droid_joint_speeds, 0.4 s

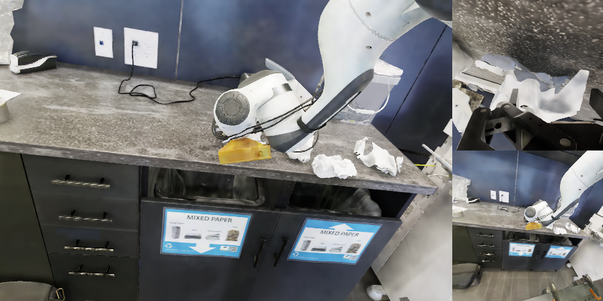R joints 5 49 8 -94 -113 144 111, 771 103 34, 74 -35 -57, 19 93 -31, 88. Camera 28 367 451, 81 -25 -53, -18 -97 18

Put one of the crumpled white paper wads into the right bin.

[0.00, 0.00, 0.00, 0.00, -0.02, -0.01, 0.01, 0.62]
